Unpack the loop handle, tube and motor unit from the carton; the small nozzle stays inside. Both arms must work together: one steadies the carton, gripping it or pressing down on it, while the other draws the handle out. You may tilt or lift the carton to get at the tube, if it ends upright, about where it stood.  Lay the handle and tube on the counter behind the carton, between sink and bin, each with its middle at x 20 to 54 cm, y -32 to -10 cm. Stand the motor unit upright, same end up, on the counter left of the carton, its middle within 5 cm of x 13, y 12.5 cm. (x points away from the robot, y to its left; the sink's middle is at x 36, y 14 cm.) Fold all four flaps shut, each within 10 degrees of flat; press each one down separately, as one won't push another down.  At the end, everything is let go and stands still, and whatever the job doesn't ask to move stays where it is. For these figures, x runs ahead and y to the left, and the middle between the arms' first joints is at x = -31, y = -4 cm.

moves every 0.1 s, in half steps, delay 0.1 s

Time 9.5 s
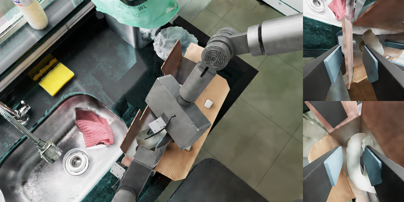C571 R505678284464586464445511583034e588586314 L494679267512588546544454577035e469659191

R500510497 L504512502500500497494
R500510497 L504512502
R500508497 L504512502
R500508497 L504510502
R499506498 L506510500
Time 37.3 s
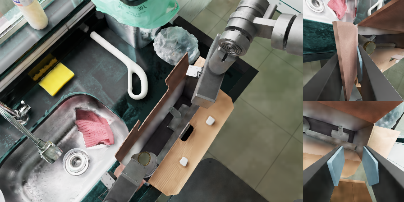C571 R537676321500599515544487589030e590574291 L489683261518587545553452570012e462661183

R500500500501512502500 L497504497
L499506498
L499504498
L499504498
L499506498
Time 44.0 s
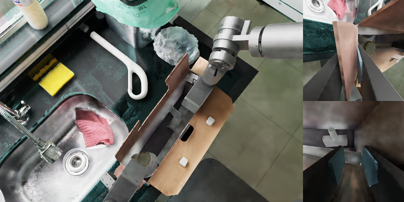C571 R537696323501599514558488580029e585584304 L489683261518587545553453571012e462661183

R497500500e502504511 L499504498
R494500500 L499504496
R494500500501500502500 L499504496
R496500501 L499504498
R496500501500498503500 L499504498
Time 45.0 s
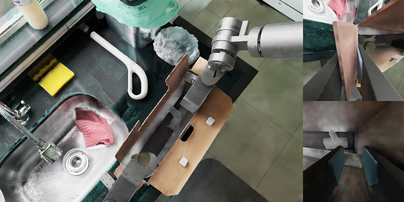C571 R536696324499599516558488580029e585584305 L489683261518587545553453571012e462661183

L499504498
L499504498
L499504498
L499504498
L499504496
L499504496
L499504498
L499504498
L499504498
L499504498
R498500501 L499504498
R496500501 L500504497
R496500501501500502500 L499504496
R497500503 L499504498
R497500503501500502500 L499504498
R496500501503500503500 L499504498
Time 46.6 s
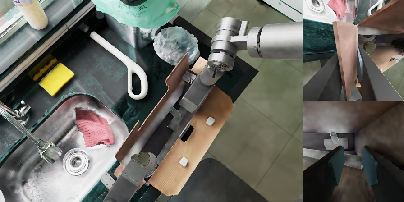C571 R535696324498599516558488580029e585584305 L489683261518587545553453571012e462661183

R496498501 L499504498
L500504497
L500504497
L499504498
L499504498
L499504498
L497504497
L500504497
L500504497
L499504498
L499504498
L497504497
L499504498
L500504497
R501496502 L499504496
R503490503 L499504498
R506492500497500497500 L499504498
R507496496496500495500 L499504498
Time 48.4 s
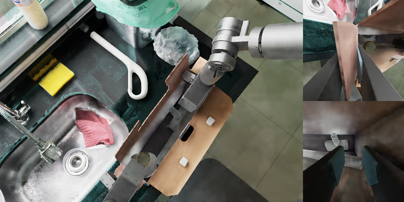C571 R535695324497599517558488580029e585584304 L489683261518587545553453570012e462661183

R506500495497500497500 L499504498
R507500496497500497500 L499504498
R503500497 L500504497
R502500499 L500504497
R505500496499502498500 L499504498
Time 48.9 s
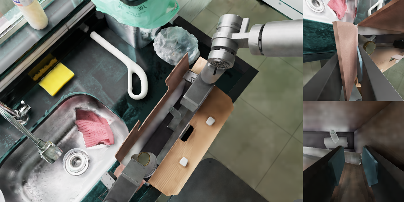C571 R536695324500599515558488580029e586584305 L489683261518587545553453571012e462661183

R505500496499502496500 L497504497
R503502497 L497504497
R503502497e503502513 L499504498
R503500497499500498500e505502515 L500504497
R502502499 L500504497
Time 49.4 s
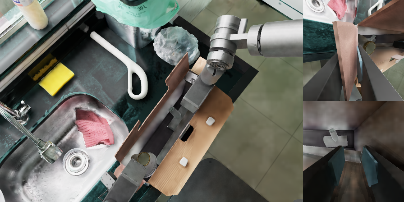C571 R537695323502599515558487580029e586584306 L489683261518587545553453571012e462661183

R502504499 L499504498
R502506499 L499504498
R500506500 L499504498
R500504500 L499504498
R499502498 L500504497
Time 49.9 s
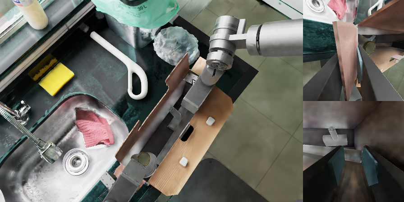C571 R537696322503599514558487580029e585585307 L489683261518587545553453571012e462661183

R497502497 L500504497
L499504498
L499504498
L497504497
L499504496
L499504498
L499504498
L500504497
L499504498
L499504498
L500504497
L499504498
L499504498
L499504496
R499500498 L497504497
R499500498 L499504498
R497500500 L499504498
R496500501500500503500 L499504498
R493500501 L500504497
R496500501503500503500 L500504497
R496500501 L499504498
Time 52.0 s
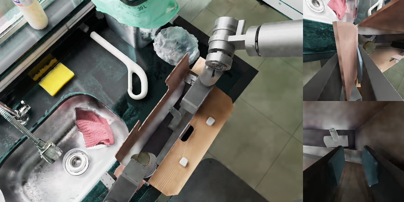C571 R536696322501599514558488580029e585585307 L489683261518587545553453570012e462661183

R496500501 L499504498
R496500501501500502500 L499504498
L499504498
L497504497
L500504497
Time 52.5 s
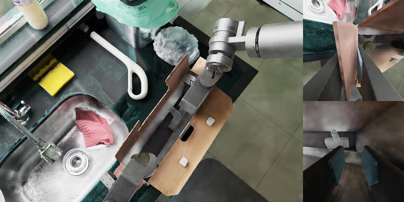C571 R535696322500599515559488580029e585585306 L489683261518587545553453571012e462661183

L500504497
L499504498
L499504498
L497504497
L499504498
L500504497
L500504497
L499504498
L499504498
L497504497
R501496502 L499504498
R501494502 L500504497
R503496500 L500504497
R506498500499500498500 L499504498
R506500500 L499504498
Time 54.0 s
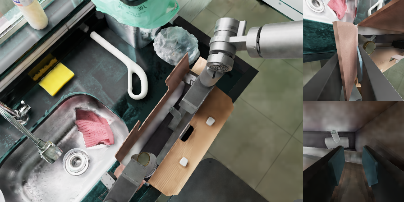C571 R536696322500599515559488580029e585585306 L489683261518587545553453570012e462661183

R504500502 L500504497
R503500500499500498500 L499504498
R504500499 L499504498
R504502499 L499504496
R504502499499500498500 L499504498
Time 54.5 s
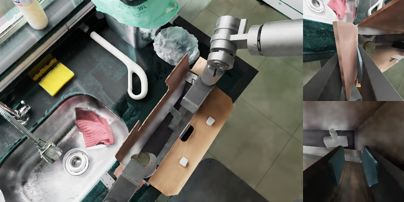C571 R537696322501599514559488580029e586584307 L489683261518587545553453571012e462661183

R503502497 L499504498
R503502497499500498500 L499504498
R502504499 L499504498
R500504500 L500504497
R500504500 L500504497
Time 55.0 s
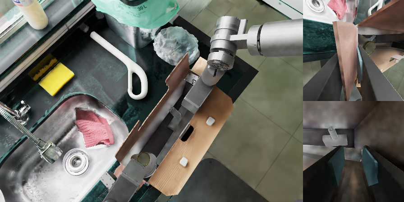C571 R538696322502599514559488580029e586585307 L489683261518587545553453571012e462661183

L499504498
Re501504510 L499504498
Re501504510 L499504496
L500504497
L499504498
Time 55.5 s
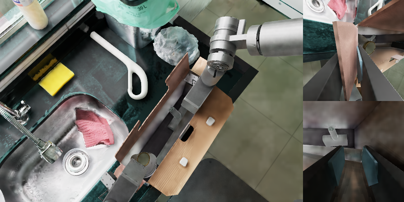C571 R538696322502599513559488580029e586585308 L489683261518587545553453570012e462661183

L499504498
L499504498
L499504498
L500504497
L500504497
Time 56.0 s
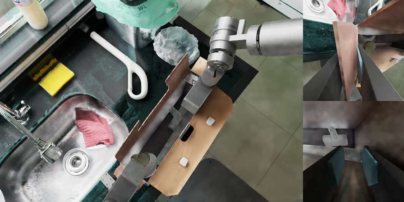C571 R538697322502599514558488580029e586585308 L489683261518587545553453571012e462661183

L499504498
L499504498
L497504497
L499504498
R500502500 L500504497
R499502498 L500504497
L499504498
R497502500 L499504498
R496502501 L499504498
R496500501501498502500 L499504498
R496500501503498503500 L499504496
R496502501 L499504496
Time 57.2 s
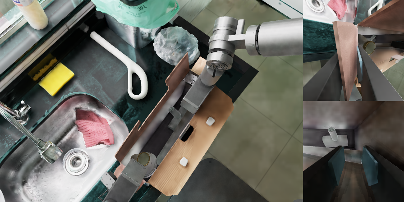C571 R537697323502599514559488580029e586586308 L489683261518587545553453571012e462661183

R496502501503500503500 L499504498
R496500501 L499504498
R497500503501500502500 L499504498
R495502504503500503500 L499504498
L500504497
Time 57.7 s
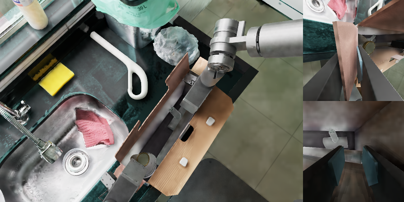C571 R536697323499599516558488580029e586585308 L489683261518587545553453571012e462661183

L500504497
L499504498
L499504498
L499504498
L499504498
L500504497
L500504497
L499504498
L499504498
L499504498
L499504498
L499504496
L500504497
L499504498
R497500500 L499504498
R496500501501500502500 L499504498
R494500502503498503500 L497504497
R497500503504498505500 L500504497
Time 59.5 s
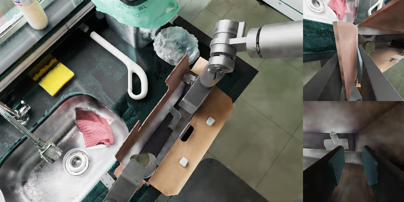C571 R535697323497598517558488580029e586585307 L489683261518587545553453571012e462661183

R498496501 L500504497
R500490503501500502500 L497504497
R498484501 L499504498
R499480498499500498500 L499504498
R496486495497492497500 L499504498
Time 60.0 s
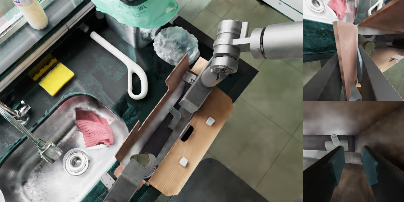C571 R535695324496598519558487580029e587583306 L489683261518587545553453571012e462661183

R493492492497484497500 L499504498
R492496488495476497500 L500504497
R491498484495470497500 L500504497
R489500481496466495500 L499504498
R489500481495464494500 L499504498
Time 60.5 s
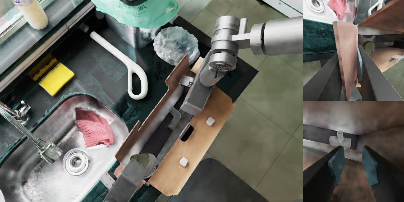C571 R533693321495599514540489591029e587584309 L489683261518587545553453571012e462661183

R489500481493466495500 L499504498
R489500481495466497500 L499504498
R494500490495464494500 L500504497
R497500497495466494500 L500504497
R500502500495466494500 L499504498
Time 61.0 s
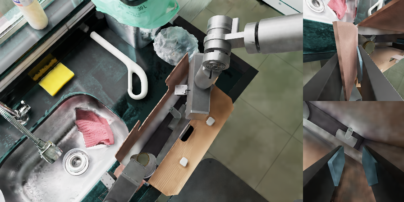C571 R530693317497600508504492600029e586587313 L489683261518587545553453571012e462661183

R500502500495466494500 L499504498
R500502500493466495500 L499504496
R500502500493466495500 L499504496
R498502501495466494500
R500502500493466492500
